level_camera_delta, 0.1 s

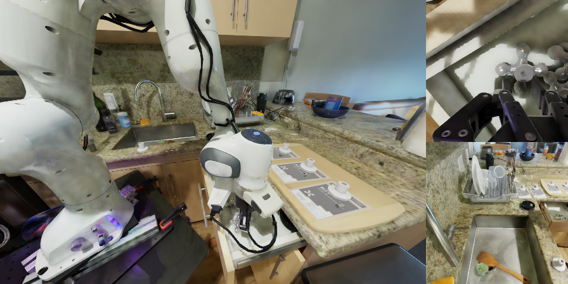R 100 464 268, 1 100 2, 31 -2 95, 29. Camera 534, -1 46 89, 100 2 0

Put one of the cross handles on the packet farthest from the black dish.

R502505499500500500498
